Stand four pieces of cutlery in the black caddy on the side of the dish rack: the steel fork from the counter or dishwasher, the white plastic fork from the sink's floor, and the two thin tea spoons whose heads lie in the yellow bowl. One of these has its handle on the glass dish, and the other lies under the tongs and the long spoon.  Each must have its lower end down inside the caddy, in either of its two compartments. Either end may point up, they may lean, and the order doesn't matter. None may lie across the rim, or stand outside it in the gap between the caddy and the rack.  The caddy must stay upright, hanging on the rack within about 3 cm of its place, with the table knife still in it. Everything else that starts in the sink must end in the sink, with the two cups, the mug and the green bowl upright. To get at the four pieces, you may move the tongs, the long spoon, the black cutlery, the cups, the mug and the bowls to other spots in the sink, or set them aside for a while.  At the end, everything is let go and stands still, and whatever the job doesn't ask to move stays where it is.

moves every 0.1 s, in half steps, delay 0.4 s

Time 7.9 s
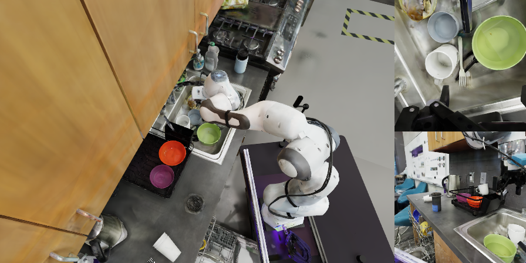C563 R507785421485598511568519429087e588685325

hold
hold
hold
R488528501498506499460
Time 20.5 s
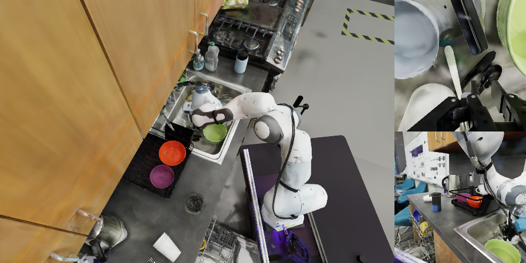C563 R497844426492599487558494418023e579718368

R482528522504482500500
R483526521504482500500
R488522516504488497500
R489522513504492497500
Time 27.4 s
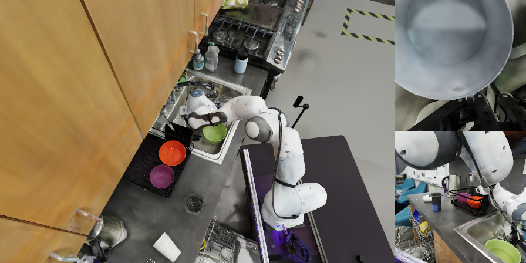C563 R491860433492599489573498431011e574733374

R505506494
R505506494
R508496493
R509484491
R513462486
R517440484
R520414481
R526392475
R531378468
R536374464
R538374459495500497490
R540378455495500497490
R536408458493500496490
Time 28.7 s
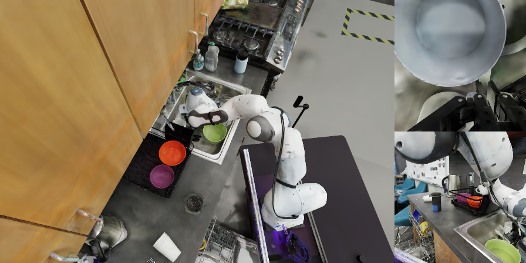C563 R490855433491599490573500432011e575731373

R533438460493498496490
R527462464495498497490
R521476466494498499490
R519478469494498499490
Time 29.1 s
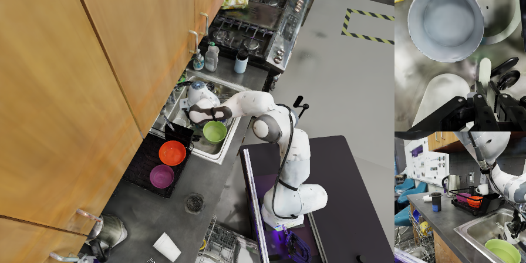C563 R492839433491599491572500431011e579721369

R518476473
R517476479
R514480485
R509488491
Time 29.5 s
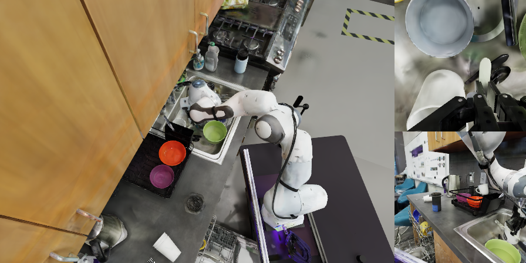C563 R494835431492599490573499431011e580717367

R503496495
hold
R496504503
R496504505
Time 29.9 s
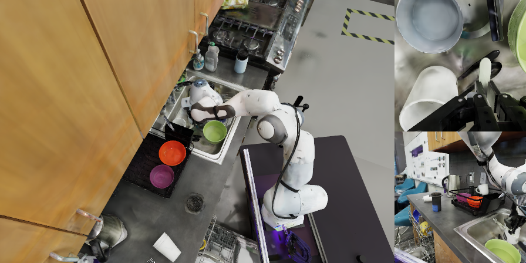C563 R495833428492599488572498431011e582715366

R496504505
R496504505
R496504505
R496504505
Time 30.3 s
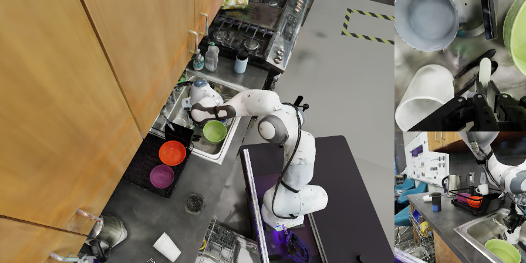C563 R496832427493599488573497432011e582714365

R496504505
R496504505
R496504505
R496502505
R496502505
R496500505
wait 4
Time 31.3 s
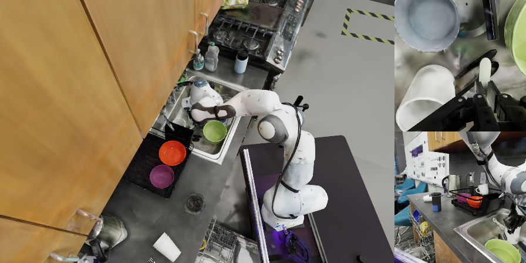C563 R496832428492599488573497432011e582714366

hold
hold
hold
hold
hold
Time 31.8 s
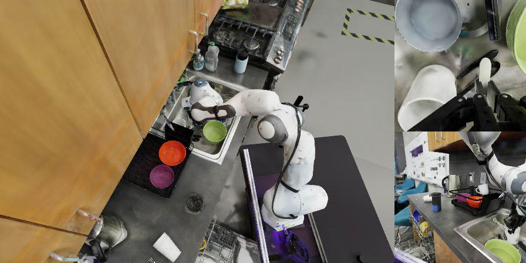C563 R496832428492599488573498432011e582714366

hold
R506496501514502494490
R513490502531502486490
R516480503545504482490
R524470496554506477490
R532448494556506476490
R540432495558506477490
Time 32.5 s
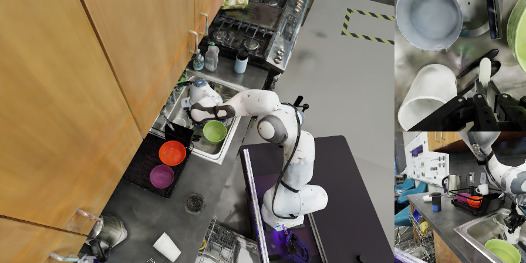C563 R495832428492599488573498432011e582714366

R546412498557506479490
R550398498557506479490
R552378499556506481490
R554364495555506483490
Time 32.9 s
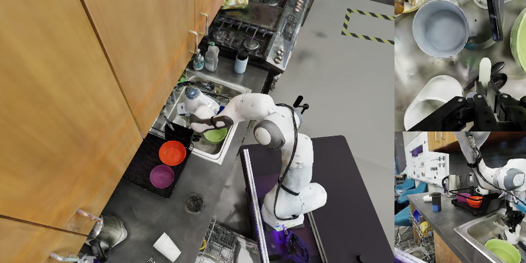C563 R495830430503599513573507432011e576708358

R557350492551508483490
R558340491549508482490
R558334486546508483490
R556334485543506485490
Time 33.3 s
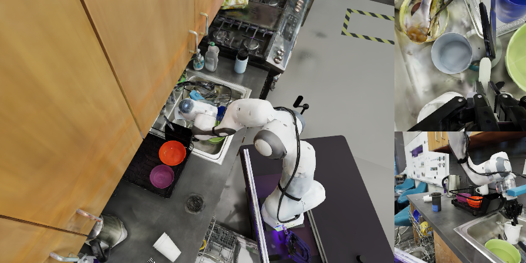C563 R498817432513591539574517435011e574699347

R554336477540506486490
R551338474537504487490
R546344460535504488490
R541348449535504488490
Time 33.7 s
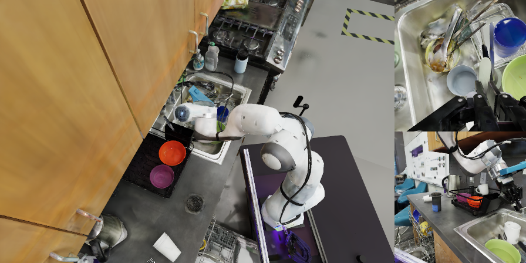C563 R502794433522579558574525438011e576691333

R531366424535504488490
R522380401533504487490
R512430390529502490490
R506470389524502492490
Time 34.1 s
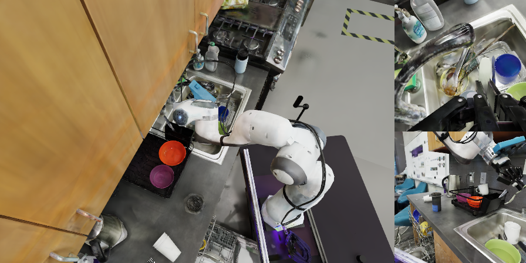C563 R506769431527566570575531442011e581685321

R507500410521502494490
R505526422518502495490
R502540432515502496490
R497554447513502497490
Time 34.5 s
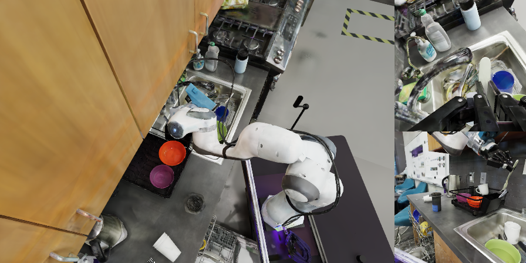C563 R506752418531555578577534445011e585683309

R493562459510502498490
R490568475509502500490
R487572485507502499490
R485574490506502501490
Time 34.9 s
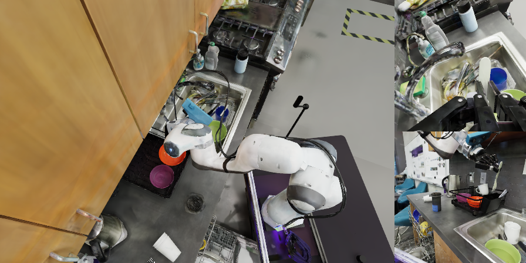C563 R504755405532550581577535447011e585682305

R485570490
R487554494
R489544495
R491536496
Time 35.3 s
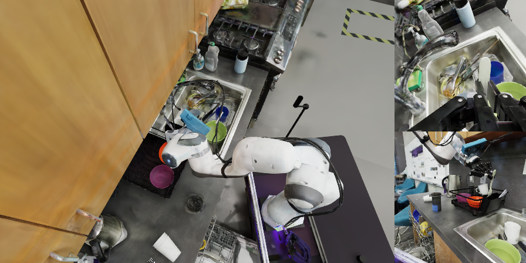C563 R502763400533548581577536448011e582683307

R491530496
R491526496
R491522496
R492518498
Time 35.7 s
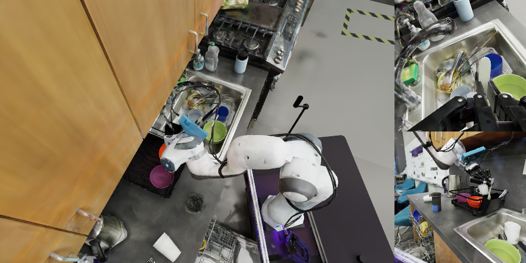C563 R500772399533548581577535447011e579684312

R492516498
R492518498
R492514498
R494512499
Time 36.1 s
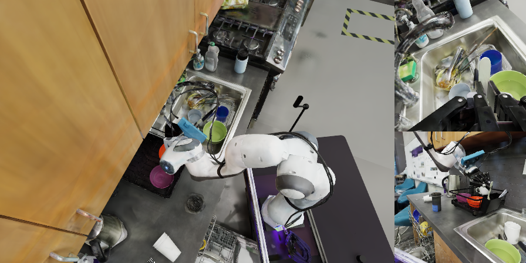C563 R499776398534548581577535447011e577685314

R495508502
R495504502
R497502501
hold
